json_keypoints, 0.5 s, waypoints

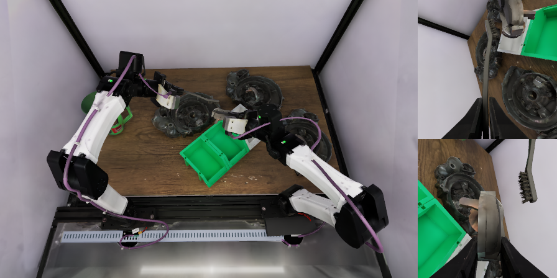R 296 -106 231, 68 61 -40, 62 -21 75, 22. L 368 68 307, 28 -80 -53, -56 31 -77, 6. Camera -141 -13 916, 46 -1 -89, -6 -100 -2
{"right": {"points": [213.8, -179.5, 278.6, 282.6, -101.7, 214.9, 309.0, -110.4, 246.7]}, "left": {"points": [334.1, 164.0, 370.8, 360.6, 72.3, 296.9, 375.2, 64.2, 316.8]}}

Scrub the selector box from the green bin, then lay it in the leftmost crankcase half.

{"right": {"points": [241.3, -194.7, 324.1, 300.0, -110.2, 261.5, 315.7, -114.9, 273.1]}, "left": {"points": [298.4, 178.1, 349.6, 349.0, 69.8, 334.5, 349.4, 69.1, 354.5]}}
